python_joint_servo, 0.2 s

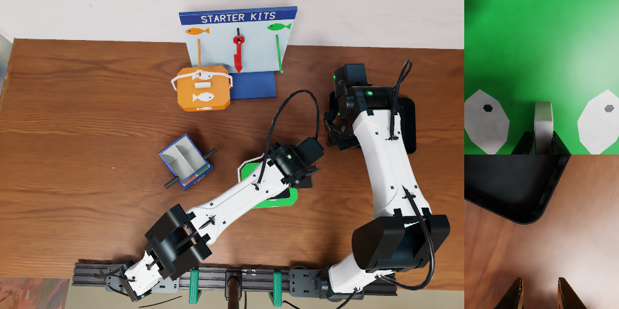R joints 4 112 100 -75 11 72, 385 -265 159, 6 -19 -98, -94 -34 1, 18. L joints -53 126 109 -73 0 31, 264 -92 99, 2 0 -100, -99 -10 -2, 9. Camera 145 6 874, 25 1 -97, 3 -100 0
right.servo_j([0.075, 1.951, 1.740, -1.309, 0.195, 1.260])
right.gripper.move(0.018)
left.servo_j([-0.928, 2.197, 1.895, -1.267, -0.002, 0.532])
left.gripper.move(0.009)

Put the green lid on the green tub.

right.gripper.move(0.017)
left.servo_j([-0.931, 2.230, 1.879, -1.228, 0.002, 0.531])
left.gripper.move(0.000)
